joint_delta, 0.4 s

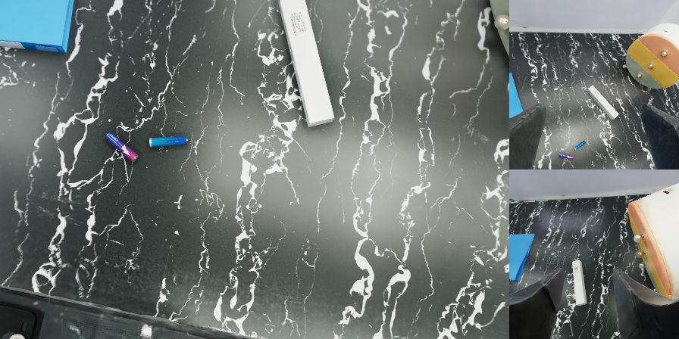R joints 9 58 68 -23 -11 19, 325 -208 361, 92 33 -22, 25 -91 -33, 50. L joints -5 46 71 -35 17 -17, 246 225 395, 92 -38 -14, -31 -88 35, 92. Camera 143 -9 767, 13 3 -99, 22 -98 0

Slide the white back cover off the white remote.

R585534452538586465498
